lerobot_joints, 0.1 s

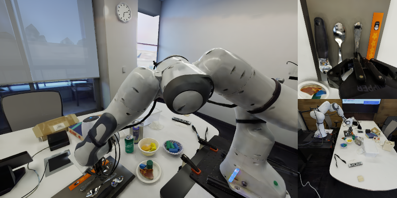R joints 58 64 -21 -89 34 147 97, 519 414 43, 1 1 -100, 98 19 1, 9. Camera -1 556 657, 68 -65 -34, -68 -73 4
{"j1.pos": 58.0, "j2.pos": 63.7, "j3.pos": -20.6, "j4.pos": -89.2, "j5.pos": 33.8, "j6.pos": 147.0, "j7.pos": 97.1, "grip.pos": 10}

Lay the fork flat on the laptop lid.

{"j1.pos": 57.5, "j2.pos": 66.0, "j3.pos": -20.7, "j4.pos": -85.7, "j5.pos": 33.5, "j6.pos": 144.8, "j7.pos": 98.8, "grip.pos": 0}
